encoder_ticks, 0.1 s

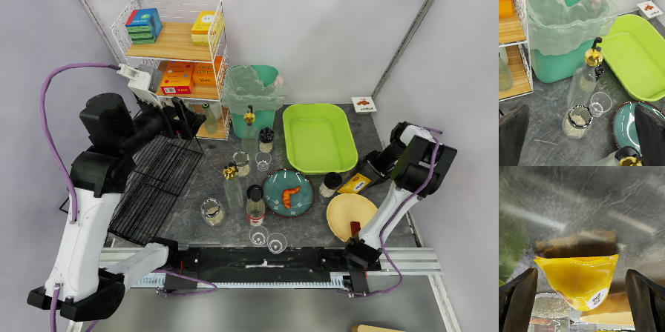R joints -30 128 94 -69 -6 26, 312 -430 19, -11 21 -97, -83 -56 -3, 70. L joints -14 60 84 -35 16 -8, 289 180 432, 85 -51 -16, -48 -86 20, 84. Camera -114 17 859, 50 2 -86, 0 -100 -2
1710,3501,3116,1268,1977,2344,70,1885,2728,3007,1645,2235,1957,84

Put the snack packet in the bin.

1714,3513,3116,1263,1974,2336,70,1885,2728,3007,1645,2235,1957,84
